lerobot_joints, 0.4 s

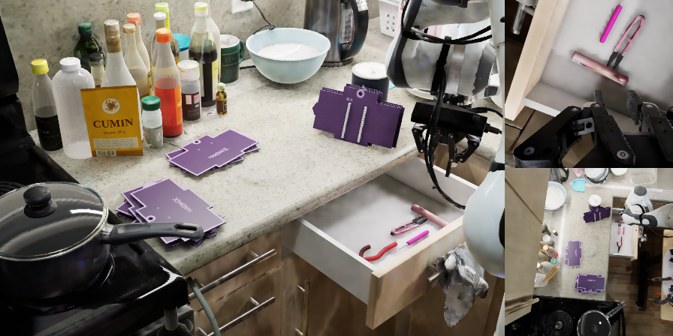R joints -23 34 -19 -114 22 147 8, 452 -409 7, 2 -1 -100, 89 45 1, 32. Camera -243 638 764, 66 -52 -54, -62 -78 0
{"j1.pos": -23.0, "j2.pos": 33.9, "j3.pos": -18.8, "j4.pos": -114.3, "j5.pos": 21.6, "j6.pos": 146.8, "j7.pos": 7.8, "grip.pos": 36}

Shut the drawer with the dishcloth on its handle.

{"j1.pos": -13.3, "j2.pos": 36.4, "j3.pos": -28.7, "j4.pos": -113.8, "j5.pos": 30.1, "j6.pos": 143.2, "j7.pos": 54.6, "grip.pos": 35}
